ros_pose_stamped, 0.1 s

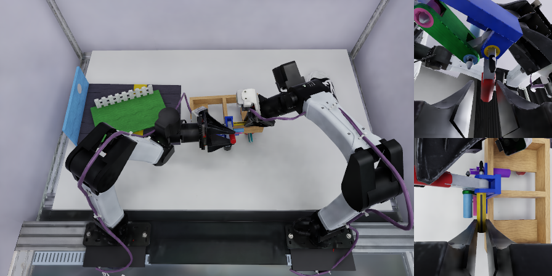R 305 -89 174, 5 78 -63, 98 7 18, 11. L 247 -35 188, 11 -99 -6, 51 1 86, 31. Camera -181 12 955, 48 2 -88, 1 -100 -2
right_pose: {position: {x: 0.3050, y: -0.0890, z: 0.1743}, orientation: {x: -0.585, y: -0.687, z: -0.347, w: 0.256}}
right_gripper: {position: 0.0113}
left_pose: {position: {x: 0.2474, y: -0.0347, z: 0.1883}, orientation: {x: 0.690, y: 0.229, z: -0.143, w: 0.671}}
left_gripper: {position: 0.0307}

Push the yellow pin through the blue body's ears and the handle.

right_pose: {position: {x: 0.3049, y: -0.0892, z: 0.1742}, orientation: {x: -0.585, y: -0.687, z: -0.347, w: 0.256}}
right_gripper: {position: 0.0000}
left_pose: {position: {x: 0.2483, y: -0.0321, z: 0.1932}, orientation: {x: 0.686, y: 0.225, z: -0.135, w: 0.678}}
left_gripper: {position: 0.0304}
